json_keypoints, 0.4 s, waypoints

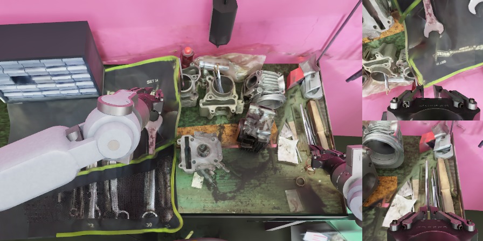R 373 -354 36, 64 -1 -76, -2 -100 0, 6. L 506 82 203, 65 -23 -72, 34 94 0, 20. Camera 114 51 918, 39 -3 -92, -9 -100 0
{"right": {"points": [295.4, -353.2, 127.6, 372.9, -341.3, 35.8, 372.5, -367.6, 35.8]}, "left": {"points": [428.0, 110.3, 289.7, 512.7, 101.1, 202.9, 499.2, 63.8, 202.8]}}

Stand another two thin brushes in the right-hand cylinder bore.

{"right": {"points": [296.8, -349.9, 234.9, 374.1, -333.1, 144.2, 380.5, -351.6, 148.4]}, "left": {"points": [428.0, 110.3, 289.4, 512.7, 101.2, 202.7, 499.2, 63.7, 202.5]}}
